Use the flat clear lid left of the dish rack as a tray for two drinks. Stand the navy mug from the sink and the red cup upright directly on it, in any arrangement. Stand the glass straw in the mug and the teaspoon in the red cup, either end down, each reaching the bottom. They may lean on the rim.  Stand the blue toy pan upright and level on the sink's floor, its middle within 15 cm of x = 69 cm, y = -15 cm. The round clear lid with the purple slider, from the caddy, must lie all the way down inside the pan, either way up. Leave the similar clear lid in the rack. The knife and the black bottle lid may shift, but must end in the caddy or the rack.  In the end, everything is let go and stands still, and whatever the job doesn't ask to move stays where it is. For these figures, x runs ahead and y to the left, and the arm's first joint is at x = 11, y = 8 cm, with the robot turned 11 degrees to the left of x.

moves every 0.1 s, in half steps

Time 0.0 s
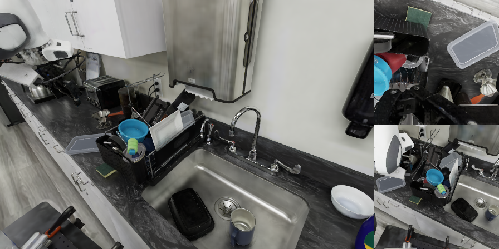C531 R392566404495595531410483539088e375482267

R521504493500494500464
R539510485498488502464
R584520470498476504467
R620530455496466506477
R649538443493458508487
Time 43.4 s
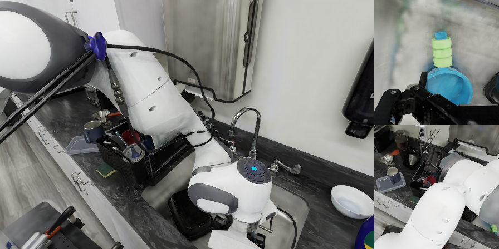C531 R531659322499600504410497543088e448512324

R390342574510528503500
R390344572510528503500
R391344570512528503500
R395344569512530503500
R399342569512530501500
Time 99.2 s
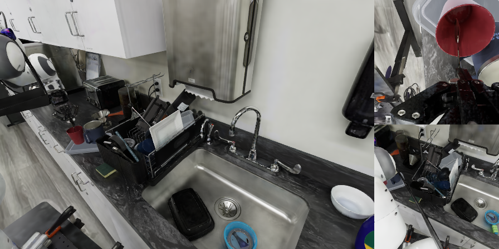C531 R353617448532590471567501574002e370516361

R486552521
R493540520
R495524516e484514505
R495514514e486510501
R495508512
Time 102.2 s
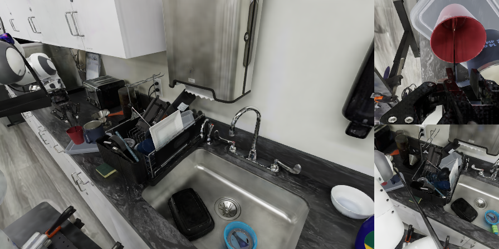C531 R352616452532590470565502576028e367521363

R547360481471442510500e508458476
R571372467465430512500e518442469
R589388456461424511500
R609416438461422509500
R624440421459422507500
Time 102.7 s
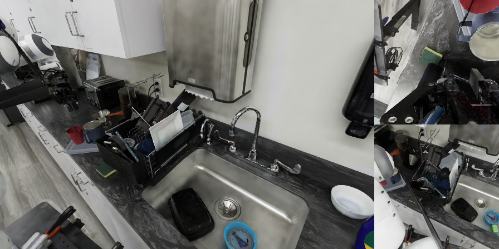C531 R362594448536586465531525592028e370514360

R638462400459420507500
R643472382459418507500
R645478374461418509500
R646482372463416509500
R646482368463414511500
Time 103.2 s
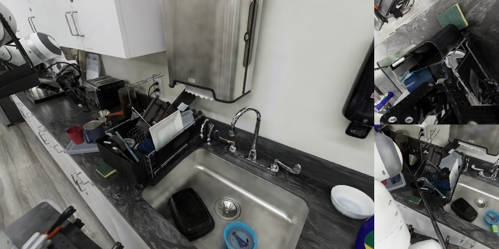C531 R389589431548578461481553583028e379497347

R644484368463414511500
R642486368465416512500
R640488370467416510500
R623500385477434506500
R606512395488452503500
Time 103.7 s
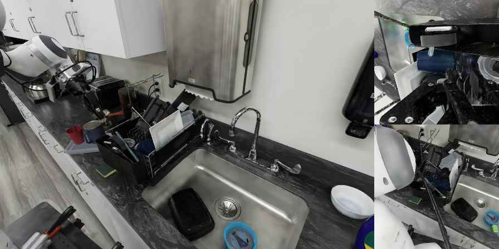C531 R413587412557574465447566553028e386485329

R578518417496468502500
R561520436500478500500
R543516457502482498500
R534512468504486498500
R523506482506486498500
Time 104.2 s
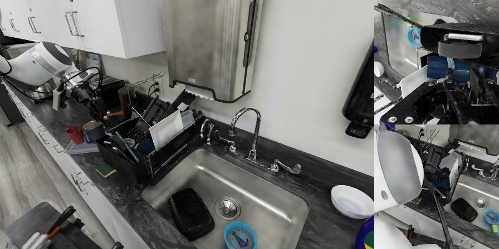C531 R422591403558574466442566547028e387481321

R517500487506488496500
R513496491506488496500
R513496493506488496500
R510496495506488496500
R510496495504488496500
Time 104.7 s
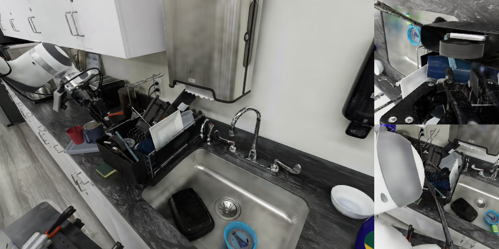C531 R423591403559574469442566547028e388481319

R509496493504492498500
R507498490
R504500494
hold
hold
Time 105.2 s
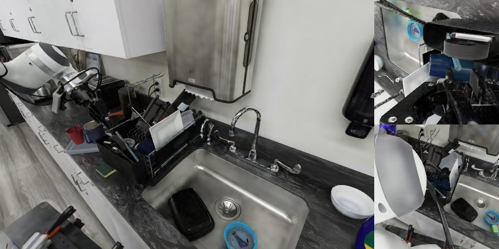C531 R424591401560575472441566546028e388480316

R498502504
R498502504
R498502504
R500502504
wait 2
R500502504
R506512500
R514520497
R523530494
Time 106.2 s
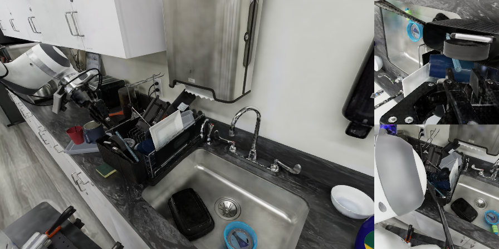C531 R425591401560575472441566546028e388480316

R529536492
R529538488
R529538486
R523532488
R519526489
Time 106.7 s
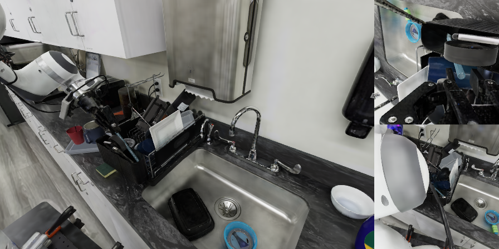C531 R430597399560575471440566545028e389480318

R513518493
R508512495
R504508496
R504506496
R504504496
R504504496
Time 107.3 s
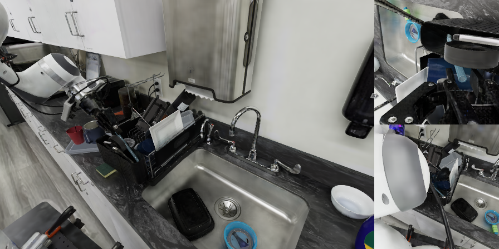C531 R431599399560575471440566545028e389480319

R502504496
hold
hold
hold
R498498502
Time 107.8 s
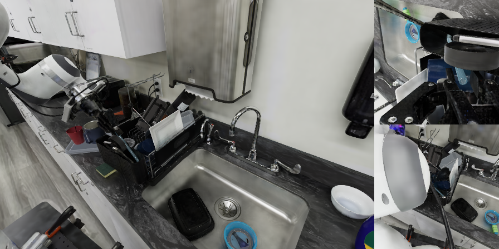C531 R431599399560575471441566546028e389480319

R498498500
hold
hold
hold
R500496500500500500472
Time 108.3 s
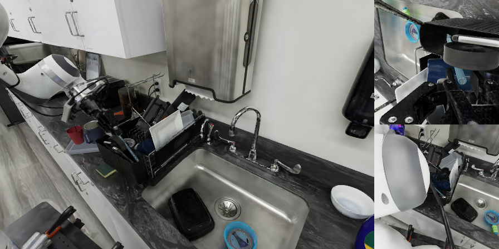C531 R431599399560575472441566546026e389480319

R498496500500500500472
R498496500500500500476
R498496500500500500485
R498498502500500500490
R498498500500500500490
R498498500500500500490
R494478504
R492460505
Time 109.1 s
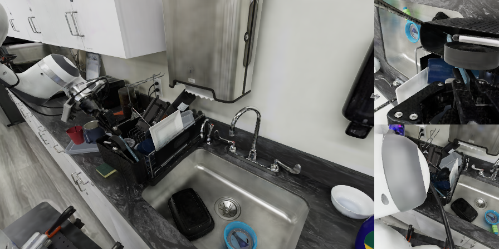C531 R431599399561574472441566546010e389480318

R487434509
R483414509
R473384512
R463362513494500504490
R451342514494500506490
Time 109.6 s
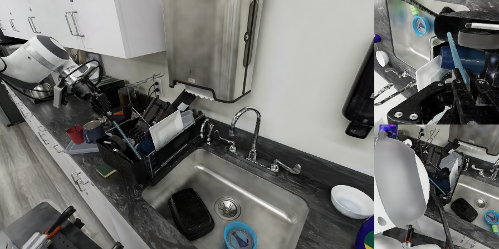C531 R428581402563573474442566547010e388479312

R445330516494500506490
R430348523493490508490
R418372528493480510490
R393422538491460511490
R374460545489444511490
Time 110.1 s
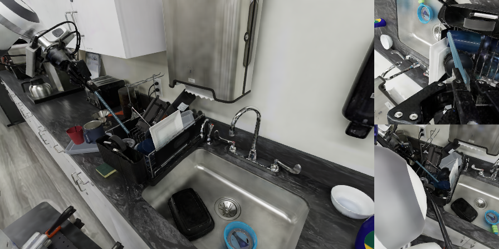C531 R414555408565574483435565540010e385477304

R360490548487430511490
R354504556489422511490
R355510558489418511490
R360512556491416509490
R364510554491416507490
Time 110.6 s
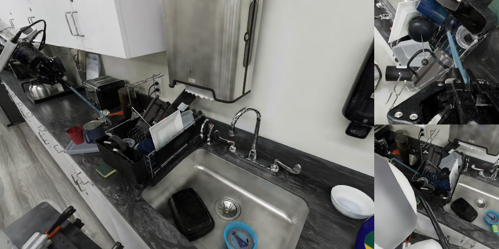C531 R385555420561578512421561501010e383477301

R366508554493414508490
R376516553494414506490
R386524552494414506490
R412548546496414504490
R435568541496414504490
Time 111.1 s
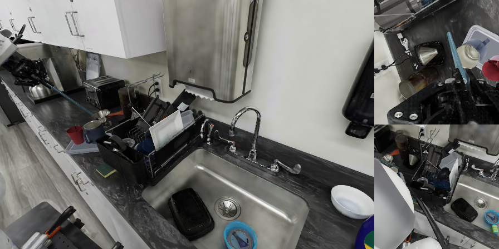C531 R360558431542582539429557459010e383477299

R466580532496424504490
R486582523496432502490
R497568516498446502490
R499554510498458500490
R499540508498468500490
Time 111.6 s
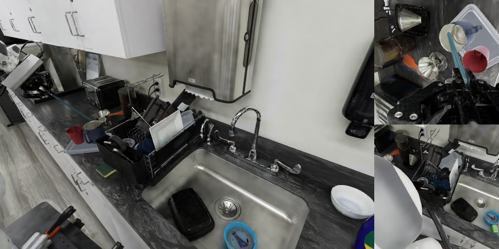C531 R356570435524583550446554436010e384477299

R499530508498476498490
R501520508498484498490
R503514508498490498490
R503510508500494500490
R503510508
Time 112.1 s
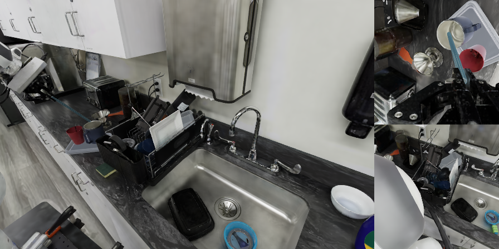C531 R356573435519583552452554431010e385477300

R505510508
R505510508
R505508508
R503506508
R502504506
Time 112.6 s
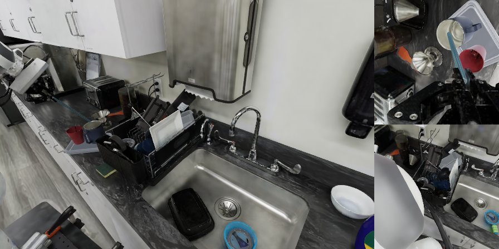C531 R356574435519583552453554430010e385477300

R502502504
R502500504
R500498504
R500496502
R498496502
R498496502
R498496502
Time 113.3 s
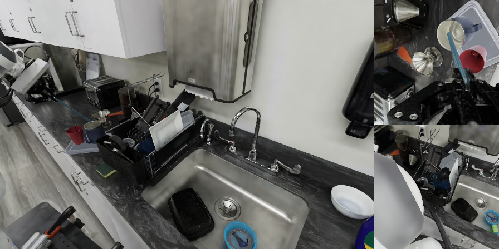C531 R357574435519583552453554430010e385477301

hold
hold
hold
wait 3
R504518502500494500490
R506536504500486500490
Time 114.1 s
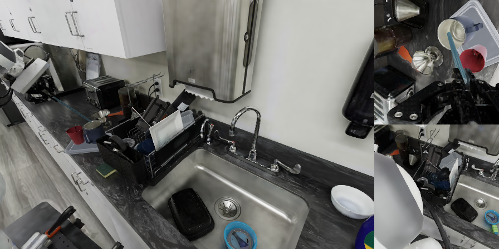C531 R356574436518583552453554430010e385477301

R507558509502484500490
R510578507504482500490
R512592507506488500490
R510598507508494501490
R506596506508500501490
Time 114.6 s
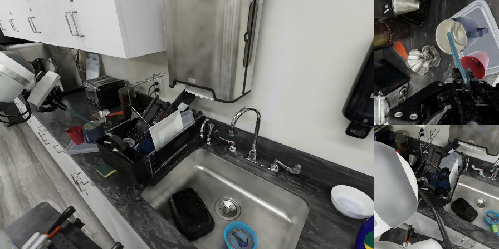C531 R359588438516581557463558428010e384478310

R501592508508502503490
R499574510506502504490
R497558514506502504490
R497542516504502504490
R497530514504502506490
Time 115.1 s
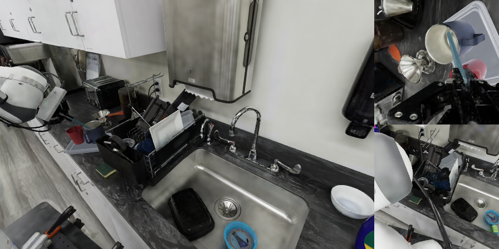C531 R360601439517579559464561429010e383481319

R495518510504502506490
R496508506504502506490
R496502504502502506490
R496500502
R496498500
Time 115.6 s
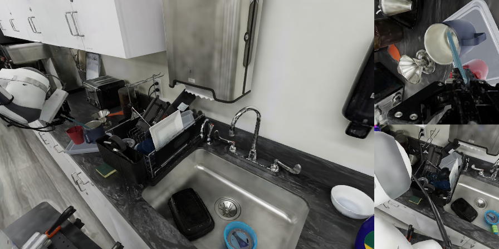C531 R360603440517579559463561430010e383482322

hold
R496500498502502504520
R496500498500502502520
R496500496500500500519
R496500496500500500510
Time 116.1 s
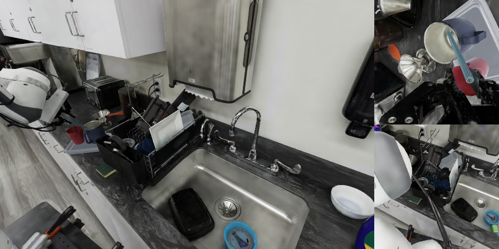C531 R359602440516579560462561430029e383482322

hold
hold
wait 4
R497480484
R494462470
R491430457
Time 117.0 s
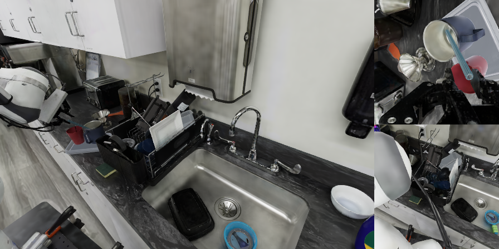C531 R358601440515579560461560430030e383481320

R492402449
R497396454
R507404456
R511428463498500494500
R512450469496500494500
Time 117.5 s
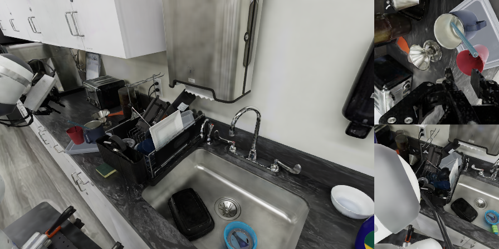C531 R356585436514578561460561431030e385478307

R512472475496500494500
R512486479496500494500
R509494483496502494500
R509498485496502496500
R509496487496502496500
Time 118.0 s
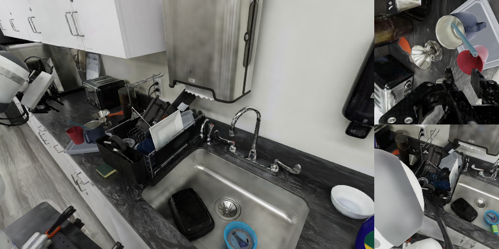C531 R356583434514578561461561431030e385477303

R507496486
R505494488
R503494490
R502496494
hold
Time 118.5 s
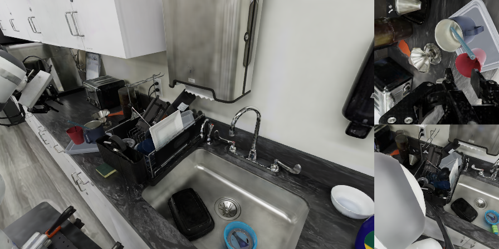C531 R357582433516579560462561431030e385477302

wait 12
R498502504
R498502504
R498502504
R498502504
R498502504
R498500504
R498500504
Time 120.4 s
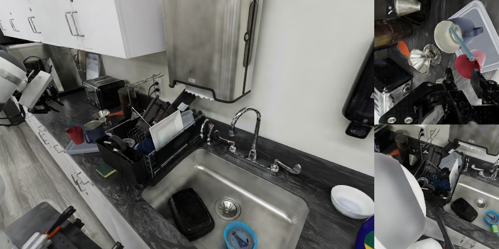C531 R358583432516579559461561430030e385477301

R498498504
R498498502
hold
hold
hold
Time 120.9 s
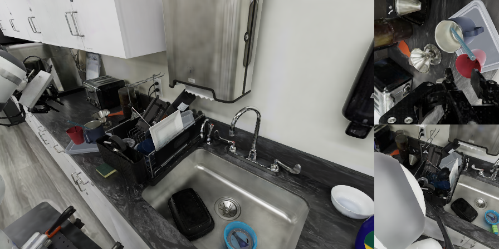C531 R358583433516579560461561430030e385477302

hold
hold
hold
hold
hold
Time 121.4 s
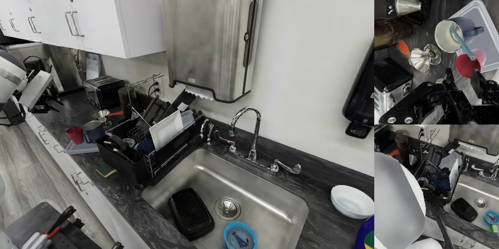C531 R358583433516579560461561430030e385477302

done
